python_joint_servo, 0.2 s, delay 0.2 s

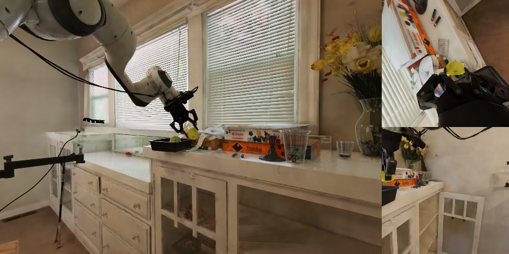R joints 15 32 11 -83 -42 132 -19, 755 257 92, 49 -21 -85, -79 31 -53, 57. Camera 199 -448 152, 62 79 -4, 79 -62 -1
arm.servo_j([0.270, 0.566, 0.196, -1.452, -0.735, 2.302, -0.337])
arm.gripper.move(0.057)

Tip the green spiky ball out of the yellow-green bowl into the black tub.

arm.servo_j([0.149, 0.523, 0.208, -1.597, -0.606, 2.585, -0.133])
arm.gripper.move(0.017)
